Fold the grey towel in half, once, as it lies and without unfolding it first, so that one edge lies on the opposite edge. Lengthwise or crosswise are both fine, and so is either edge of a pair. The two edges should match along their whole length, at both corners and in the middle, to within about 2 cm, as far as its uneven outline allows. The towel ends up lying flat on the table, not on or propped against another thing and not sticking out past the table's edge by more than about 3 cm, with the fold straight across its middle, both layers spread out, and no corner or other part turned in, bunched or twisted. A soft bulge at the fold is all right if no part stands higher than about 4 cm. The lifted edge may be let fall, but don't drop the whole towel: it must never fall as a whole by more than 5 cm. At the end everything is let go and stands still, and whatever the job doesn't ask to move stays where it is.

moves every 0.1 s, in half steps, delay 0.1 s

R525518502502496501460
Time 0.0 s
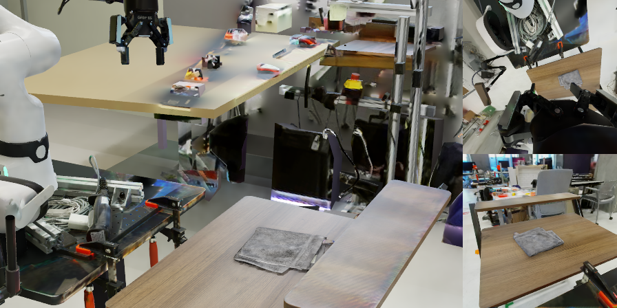C521 R449595618502597474575516564088e334526671

R550534504503492502460
R572550507504488501460
R563544506506490502469
R569548508506490502479
R577546508508490503489
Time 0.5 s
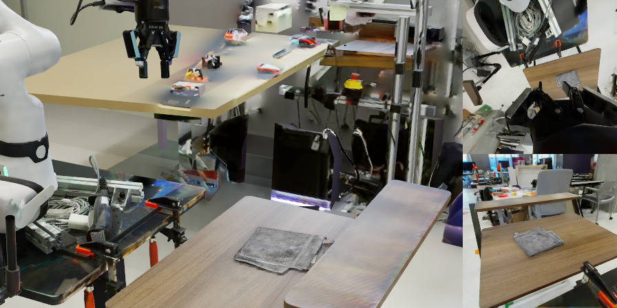C521 R457602619502597476572515568046e341522667

R587548510506488502500
R572536507506490502500
R574540504506490502500
R577544501505490503500
R585550499503488502500
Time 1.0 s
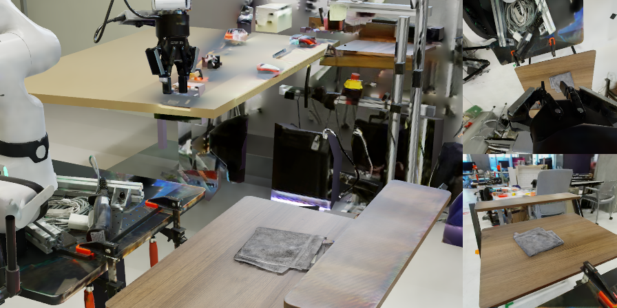C521 R468611621503598480567513573044e354516661

R570538496503490502500
R574542494503490502500
R577544493503488502500
R585550495502486501500
R569540493502488501500
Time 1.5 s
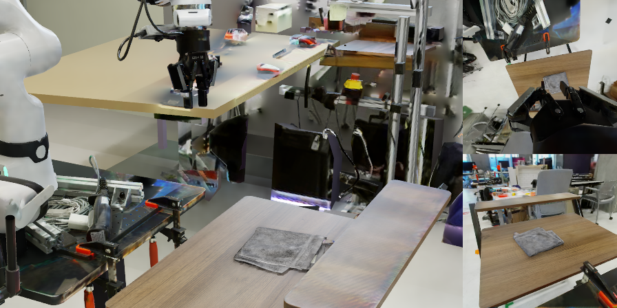C521 R480620623503599483562511577044e368512654

R571546495503488502500
R575550495503488502500
R584556496502486501500
R570544496502490501500
R573548496503492502500
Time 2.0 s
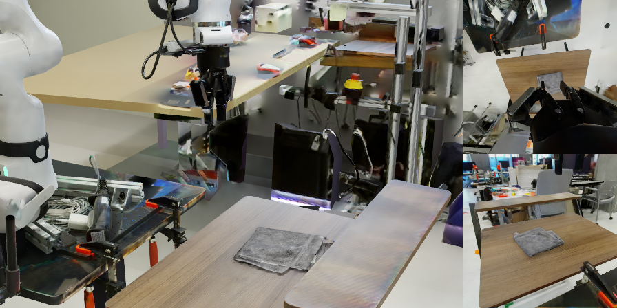C521 R491629623502599486556510582044e382512646

R575552495504492501500
R583558498503490499500
R569548498503494499500
R570552499503494499500
R573556498503492499500
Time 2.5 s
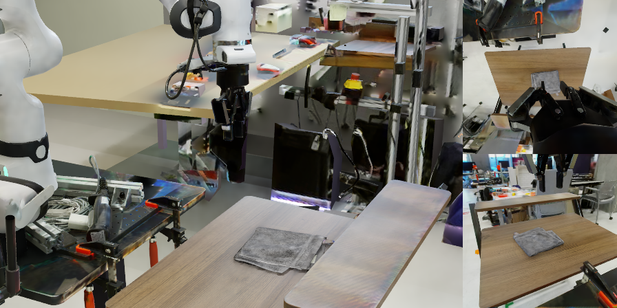C521 R501639624501599489550509586044e397515637

R579562500504490498500
R567550501504494498500
R568556502506494499500
R571558502504492501500
R577566501503490499500
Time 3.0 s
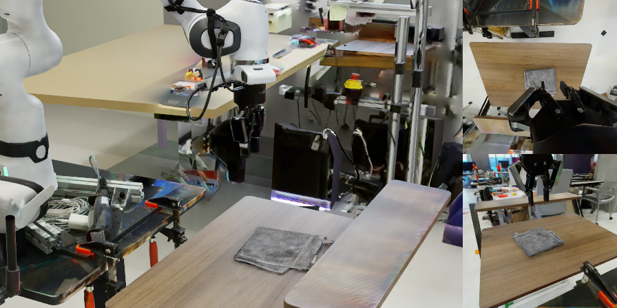C521 R510649624501600492545507589044e409521628

R564552502503492499500
R564560502503492499500
R566566498503492499500
R572572497501490498500
R560558497501490498500
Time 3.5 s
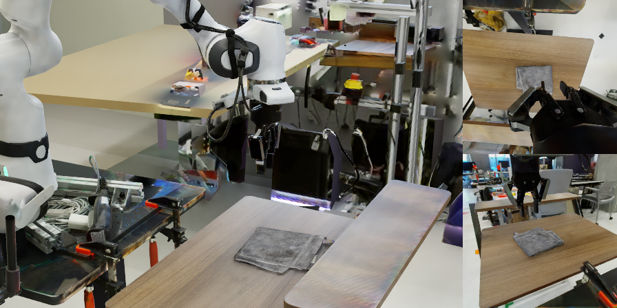C521 R519660626500600495540504592044e420529622

R560564497501490498500
R561570495501488498500
R562572493501486498500
R555562493501486498500
R548558493501488498500
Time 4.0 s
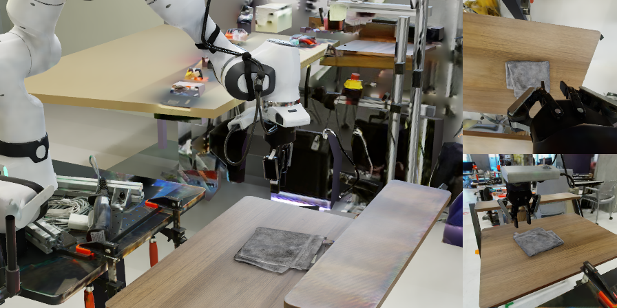C521 R527673627499600498536502593044e430539618

R542550492499488497500
R537544491499488497500
R534536492499490497500
R530530491497490498500
R528524490497492498500
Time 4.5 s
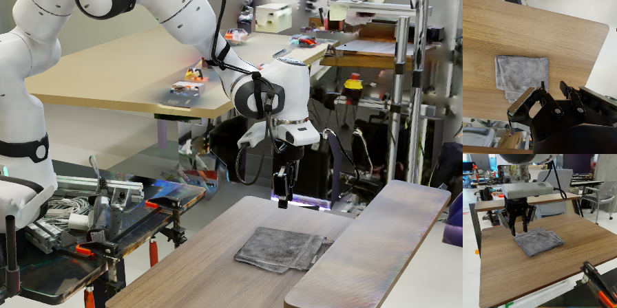C521 R531681627499600501532500595044e436547616

R526520491497492498500
R524518489497492498500
R522518488497492498500
R519518489497492498500
R518514488497494498500
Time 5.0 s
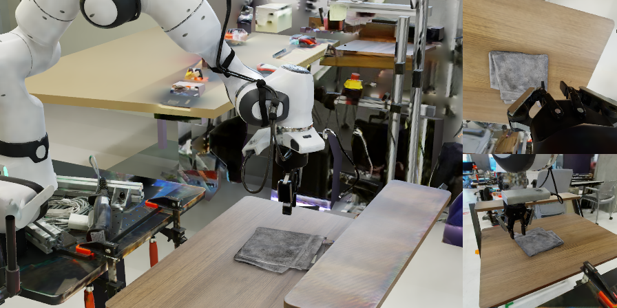C521 R533685627498600502530499595044e438550616

R515508488495494497500
R513502487495496497500
R512500489495496497500
R512498489495496497500
R511498491495496497500
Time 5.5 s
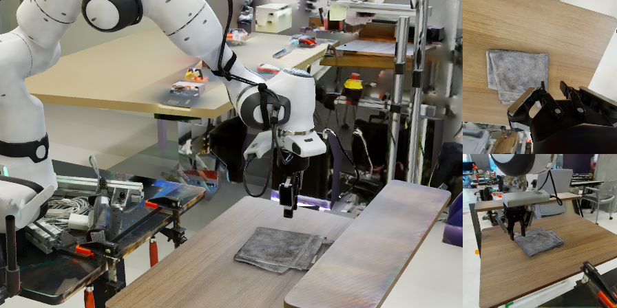C521 R534686627499600502529499596044e439552616

R510498492495496497500
R506498494
R502500497
hold
hold
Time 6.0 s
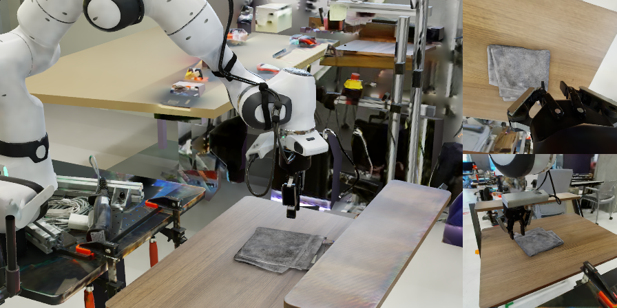C521 R535686626500600500528500596044e439552617

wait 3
R497516498
R497530493
R497540493
R497544493
R501540496
R504532498
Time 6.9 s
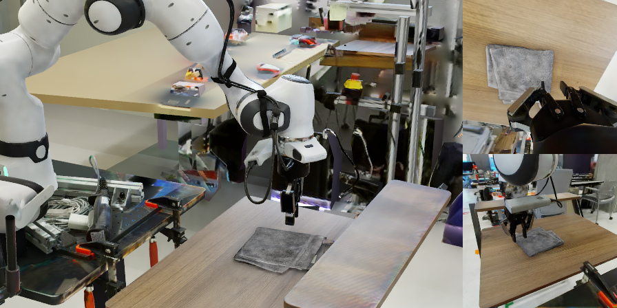C521 R534691624500600499528501596044e440554616

R506526499
R506524502
R506524502
R506524502
R506518502500500500460
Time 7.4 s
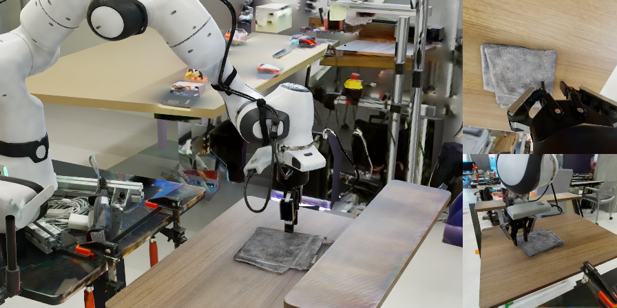C521 R534695624500600499527501596044e442557616

R506514502500500500460
R506508502500500500460
R504506501500500500470
R504504501500500500479
R504504501500500500489
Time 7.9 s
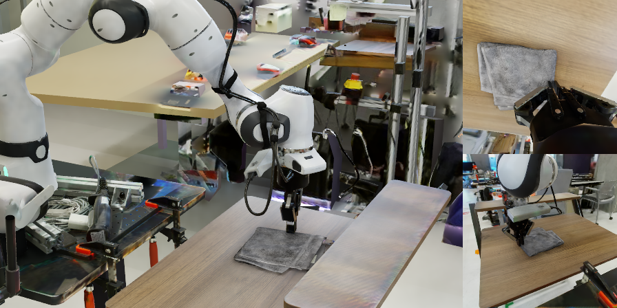C521 R534697624500600499527501596009e442558616

R504504501502500501491
R502504501502500501491
R500504500502500501491
hold
hold
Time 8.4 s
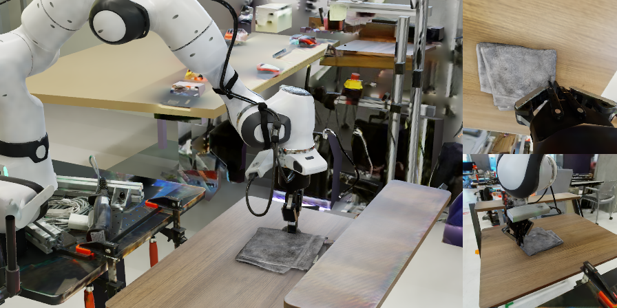C521 R535697624500600499527500596009e442558616

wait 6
R497466498
R496432495
R490396479
R484364463
R471352435
R457356416
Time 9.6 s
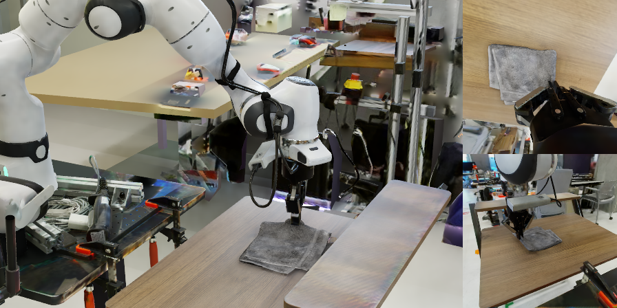C521 R537685619500600500527500596009e439554614

R443388409
R437422410502502501491
R440448421
R442476428511500498491
R447494431518500495491
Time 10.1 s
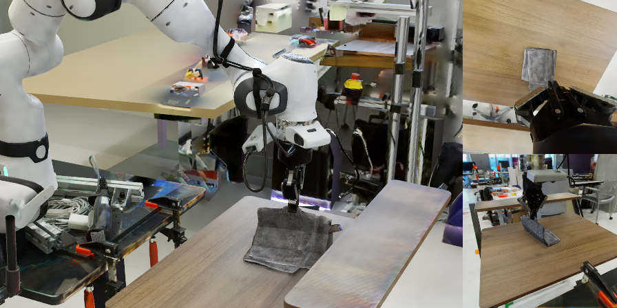C521 R532673601500600501527499596009e430546607

R452504432524500492491
R462522434528500490491
R472540441531502487491
R482546454531502487491
R492550468529502486491
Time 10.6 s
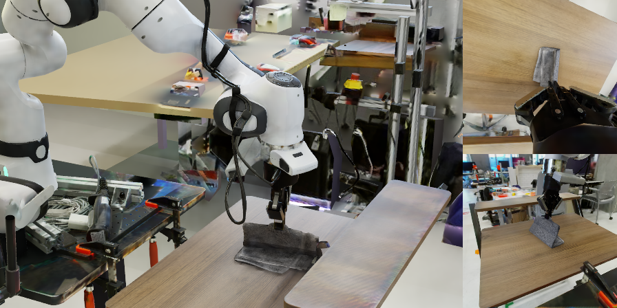C521 R523679586502598518527483595009e425548596

R503544478526502486491
R512536486523502487492
R515528488521502487491
R516514494514502490492
R513516502512502493491
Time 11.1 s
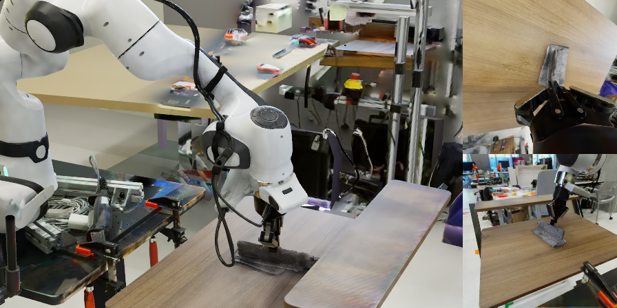C521 R521687581507595531526469591009e422557587

R512516508511502495492
R509516511511502495492
R507514507511502495492
R506508502511502495492
R506506499511502495492
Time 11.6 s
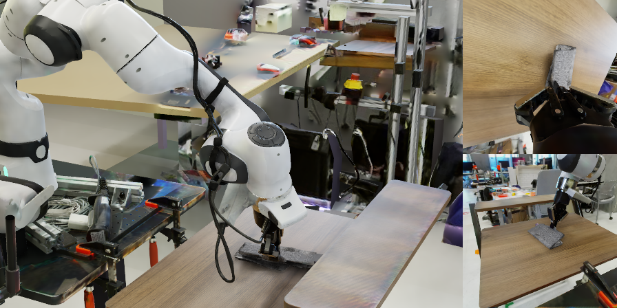C521 R522692581509593535525464590009e422562584

R506500499511502495492
R504494501507502497492
R504488501
R505484503
R505482503
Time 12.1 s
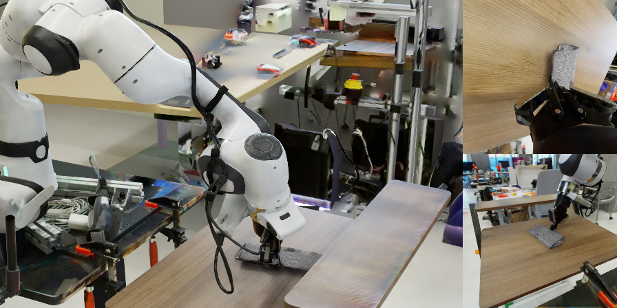C521 R522694580510592538525460588009e422565582

R504482505
R501484503
R497488501
R496492499
R494494498
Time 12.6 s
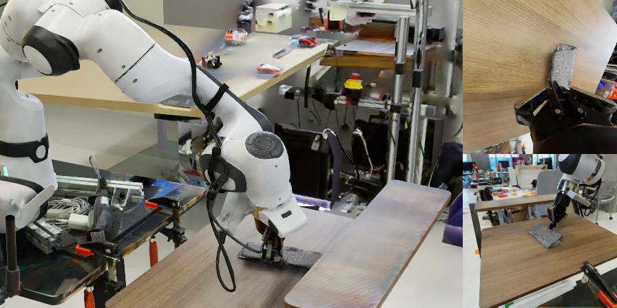C521 R523693581511591539525459588009e422564582

R494494498
R494494501
R494496501
R494498501
R493500503
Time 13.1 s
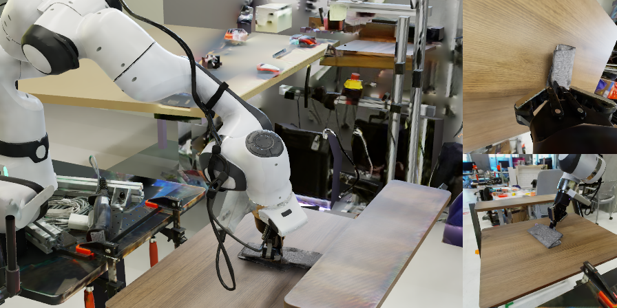C521 R523692581511591539525459588009e421564582

R493502503
R494502501
R496502499
R499502497
R501502496
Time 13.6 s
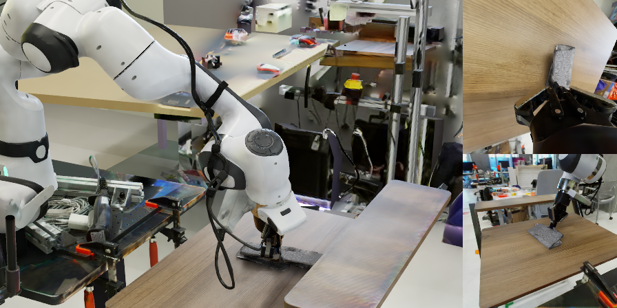C521 R522691581510591539525459588009e421563582

R501502496
R502502497
hold
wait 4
R503502499498500499521
R503502499498500499521
